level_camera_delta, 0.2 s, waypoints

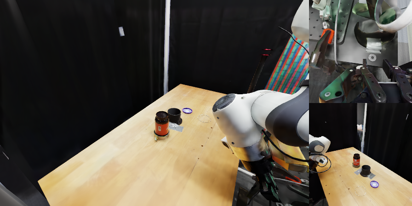R 373 445 202, 53 79 -31, -50 0 -86, 34. Camera 478, -1 50 87, 100 1 0

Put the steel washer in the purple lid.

R519518487500500500500
